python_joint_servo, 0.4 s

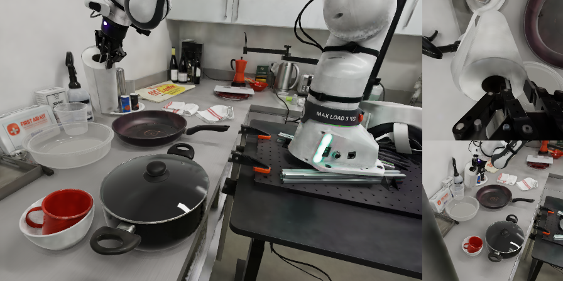R joints -25 28 13 -111 -31 168 -62, 724 -130 303, 49 -12 -86, -84 22 -50, 26. Camera 170 565 434, 18 -87 -46, -97 -24 7
arm.servo_j([-0.431, 0.483, 0.227, -1.946, -0.541, 2.925, -1.076])
arm.gripper.move(0.026)

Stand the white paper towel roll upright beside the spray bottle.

arm.servo_j([-0.535, 0.591, 0.348, -1.673, -0.174, 2.687, -0.938])
arm.gripper.move(0.000)
